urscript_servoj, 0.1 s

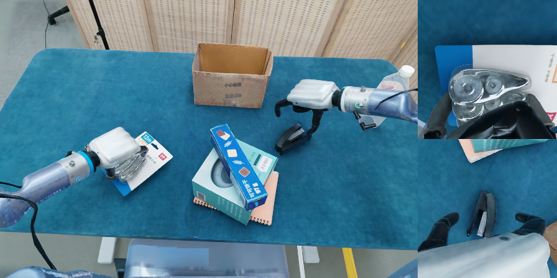R joints 34 -78 58 -58 -24 -43 -89, 460 -207 116, -13 11 -98, 60 80 2, 81, tips 10 80 130, 3 146 142, -8 83 87, -26 81 81, -40 82 67. L joints -31 -69 -4 -104 81 49 43, 335 229 53, -11 -14 -98, 76 -65 1, 82, tips 19 84 124, 32 154 135, 33 87 88, 41 86 64, 54 83 51. Camera 0 0 697, 56 2 -83, 6 -100 1
servoj([0.5890, -1.3659, 1.0120, -1.0084, -0.4201, -0.7524, -1.5558]) # right
rq_move(58) # right
set_thumb([0.010, 0.080, 0.130]) # right
set_index([0.003, 0.146, 0.142]) # right
set_middle([-0.008, 0.083, 0.087]) # right
set_ring([-0.026, 0.081, 0.081]) # right
set_little([-0.040, 0.082, 0.067]) # right
servoj([-0.5473, -1.1969, -0.0757, -1.8133, 1.4196, 0.8476, 0.7533]) # left
rq_move(51) # left
set_thumb([0.019, 0.084, 0.124]) # left
set_index([0.032, 0.154, 0.135]) # left
set_middle([0.033, 0.087, 0.088]) # left
set_ring([0.041, 0.086, 0.064]) # left
set_little([0.054, 0.083, 0.051]) # left

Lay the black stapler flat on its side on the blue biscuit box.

servoj([0.5618, -1.3942, 1.0006, -1.0230, -0.4262, -0.6408, -1.5360]) # right
rq_move(43) # right
set_thumb([0.010, 0.081, 0.130]) # right
set_index([0.003, 0.145, 0.142]) # right
rq_move(161) # left
